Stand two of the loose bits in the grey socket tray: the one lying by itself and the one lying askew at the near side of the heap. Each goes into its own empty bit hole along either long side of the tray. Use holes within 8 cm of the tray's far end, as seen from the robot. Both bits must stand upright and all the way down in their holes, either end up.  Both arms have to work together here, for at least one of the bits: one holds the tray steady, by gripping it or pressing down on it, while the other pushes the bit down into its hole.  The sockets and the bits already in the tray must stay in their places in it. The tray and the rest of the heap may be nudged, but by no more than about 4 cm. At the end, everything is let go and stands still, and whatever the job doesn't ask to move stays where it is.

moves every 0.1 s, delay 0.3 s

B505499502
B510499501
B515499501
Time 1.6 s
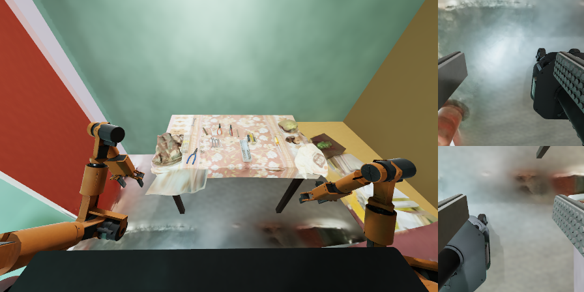C543 R598663331499597524600501498072e619644271 L396661350500600497600500502073e392632301 E500543

B518499500
B520499500
B520499500
B520499500
B520498500
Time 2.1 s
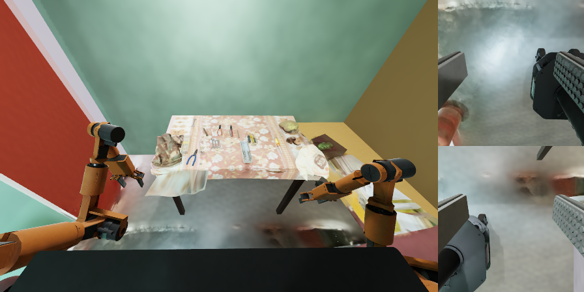C543 R599661330499597524600501499072e620642269 L397658347500600497600500503073e393630297 E500543

B520498500
B520498500
B520498500
B520499500
B520499500
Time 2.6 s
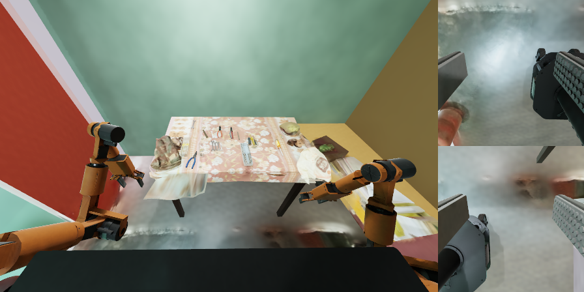C544 R599663329499597524600501499072e620643268 L397660347500600497600500502073e393632297 E500543

B520499500
B520498500
B520498500
B520498500
B520498500
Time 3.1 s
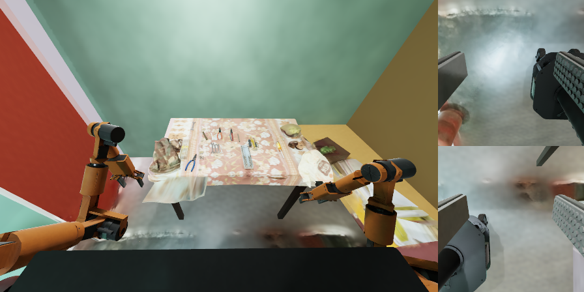C543 R601662329499597524600501498072e621642268 L399659349500600497600500502073e395631298 E500543

B520499500
B520499500
B520499500
B520499500
B520498500
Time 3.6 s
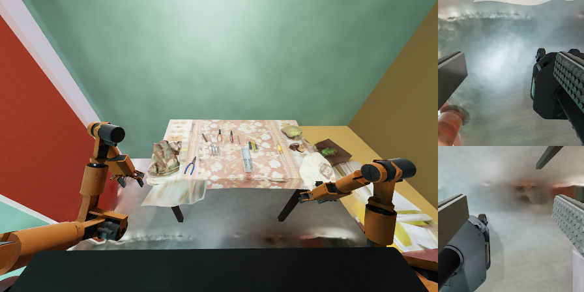C543 R601656334499597524600501500072e623637273 L399654350500600497600500503073e396625300 E500543

B520498500
B520498500
B520498500
B519498500
B519499500
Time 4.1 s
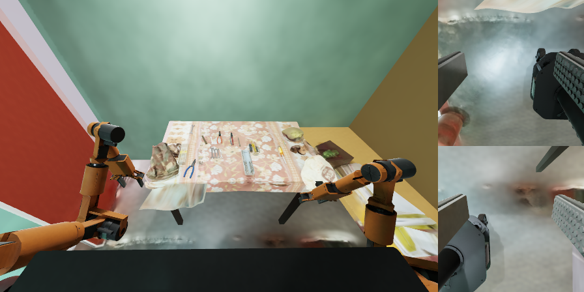C543 R600661330499597524600501499072e621642269 L399659349500600497600500502073e395630298 E500543

B519499500
B520499500
B520499500
B520498500
B520498500
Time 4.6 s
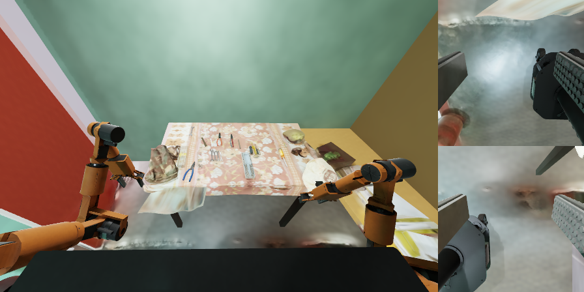C543 R598664328499597524600501499072e619644268 L396661345500600497600500503073e392632294 E500543

B520498500
B520498500
B520499500
B520499500
B520499500
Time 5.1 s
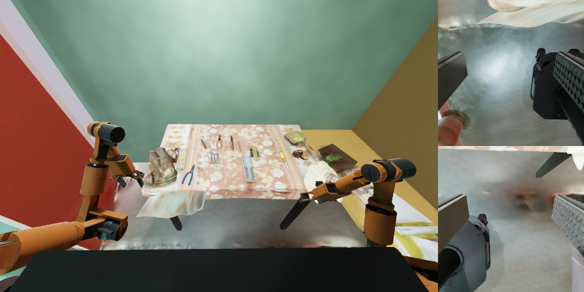C543 R599662329499597524600501499072e620643269 L397660347500600497600500503073e394631297 E500543

B520498500
B520498500
B520498500
B520498500
B520499500
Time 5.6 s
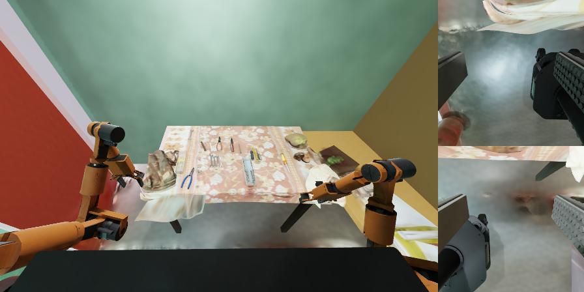C543 R604660331499597524600501500072e625641270 L402657347500600497600501504073e399629296 E500543

B520499500
B520499500
B520498500
B520498500
B520498500
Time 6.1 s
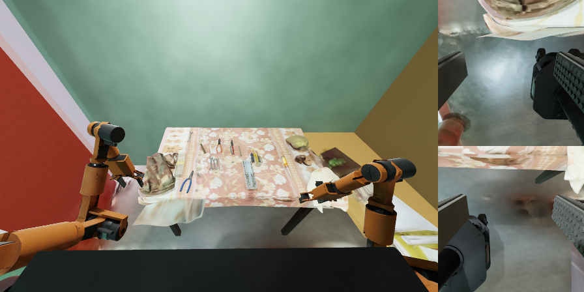C544 R603664329499597524600501500072e624645268 L401662345500600497600501503073e397633294 E500543

B520498500
B520499500
B520499500
B520499500
B520498500
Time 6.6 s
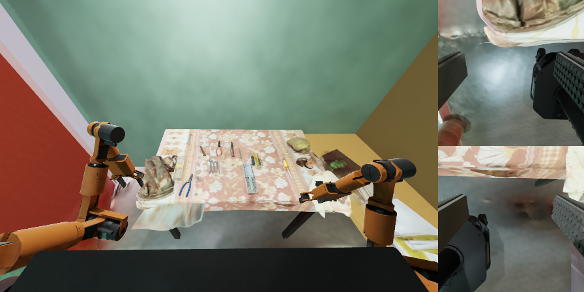C543 R599661330499597524600501499072e621642270 L398659347500600497600501503073e394630297 E500543

B520498500
B520498500
B520498500
B520499500
B520499500
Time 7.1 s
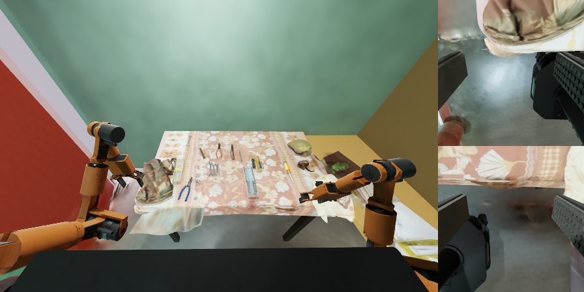C544 R600662328499597524600501499072e621642267 L398659347500600497600501502073e394630296 E500543

B520499500
B520499500
B520498500
B519498500
B519498500
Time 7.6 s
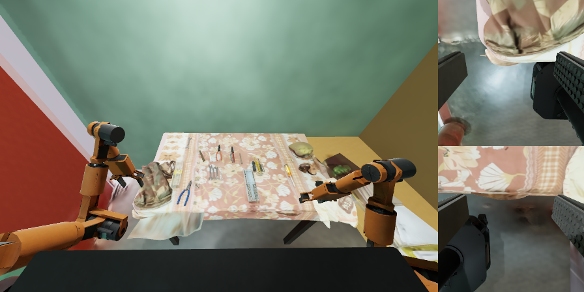C543 R600662331499597524600501499072e621643271 L398660349500600497600501503073e395631298 E500543

B520498500
B520498500
B520499500
B520499500
B520499500
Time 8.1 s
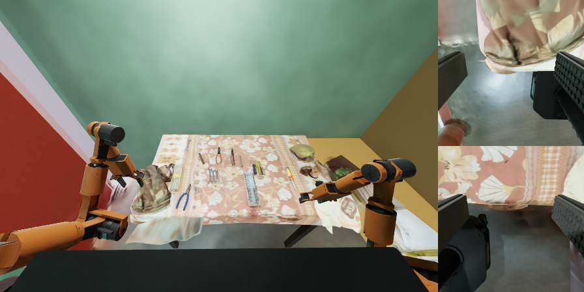C544 R600663331499597524600501500072e621643270 L398660347500600497600501503073e394632296 E500543

B520498500
B520498500
B520498500
B520498500
B520499500
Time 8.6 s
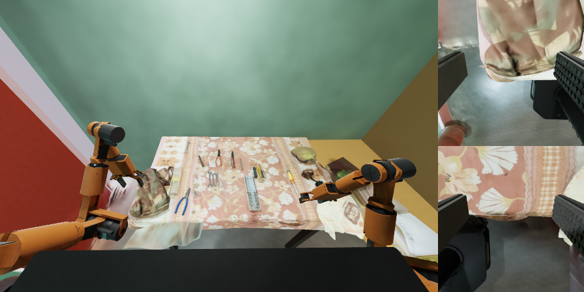C544 R598661331499597524600501501072e620642270 L396659345500600497600501504073e393630295 E500543

B520499500
B520499500
B520499500
B520498500
B520498500
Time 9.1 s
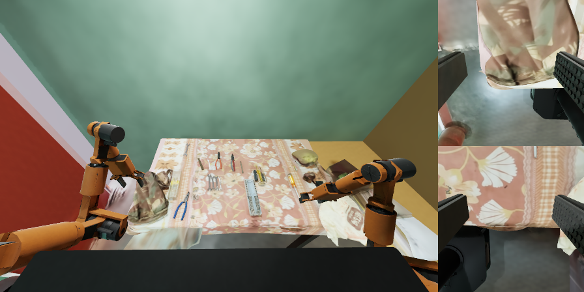C543 R600660331499597524600501498072e620641270 L398658350500600497600501502073e394629299 E500543

B520498500
B520498500
B520498500
B520499500
B520499500
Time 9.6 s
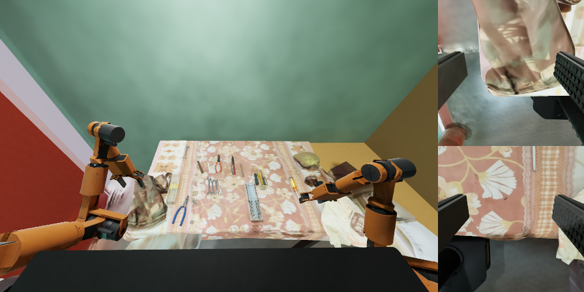C543 R598664330499597524600501500072e620645270 L396662345500600497600501504073e393633294 E500543

B520499500
B515499500
B510499500
B505499500
hold
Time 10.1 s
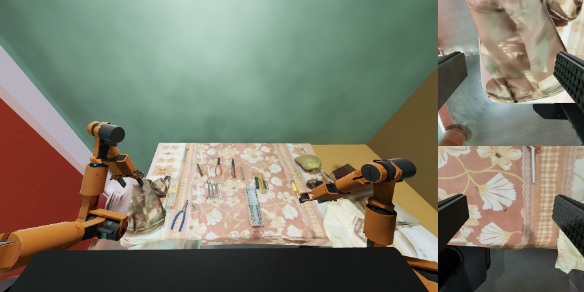C544 R602661331499597524600501499072e623641270 L400658348500600497600501503073e396629297 E500543

hold
hold
R500501500500492498500 L500501500500523499460
R500501500500485496500 L500500500499545498460
R500500500500483496500 L498500499499550499460
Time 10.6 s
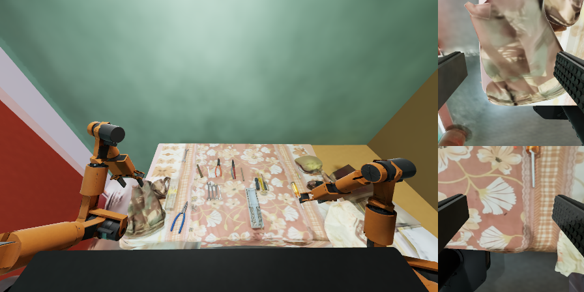C544 R604663328499597524600501500072e627643267 L402660344500600497600501503073e396631293 E500543

R500499500500483496500 L498500499500551498473
R500500501500483496500 L499500500500551498491
R501500501500483496500 L499500500499551499500
R501500500500484496500 L499500500499551499500
R500500500500483496500 L498500500499551498500
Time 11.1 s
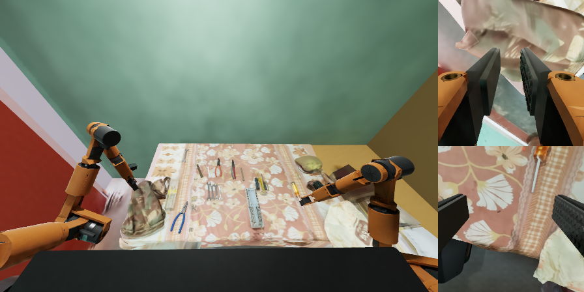C544 R604663328499597524595494530072e631641268 L402660344500600496561497421017e382626293 E500543

R500500500501483496500 L498500500499550498500
R501500500501483496500 L499500500500550498500
R501500500500491497500e511494501 L499500500500528499500
Re506496502 L499500500500505500500
hold
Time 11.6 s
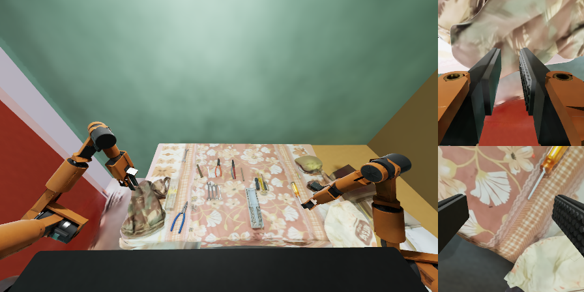C544 R604663328498597524579487559072e637638268 L402660344499600496465496406017e368618293 E500543

hold
hold
R498501501500498501500e500500501
R493503504498494502500e498500503
R487506508497490503500e496500507
R481508512496486505500e494500509
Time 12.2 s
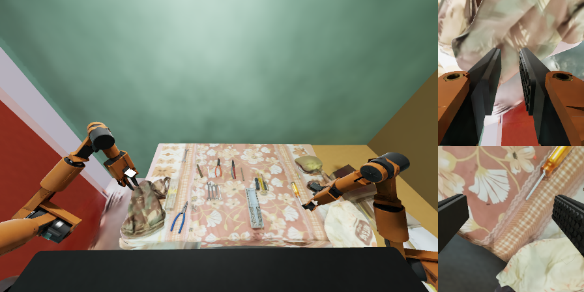C544 R604663328498597524578486561072e639637269 L402660344499600496463496407017e365616293 E500543

R476509513496482507500e493499511
R470510515496479509500e492499512
R467510517497477510500e491498515
R465509518498476512500e489498516
R463508519499476513500e489497517
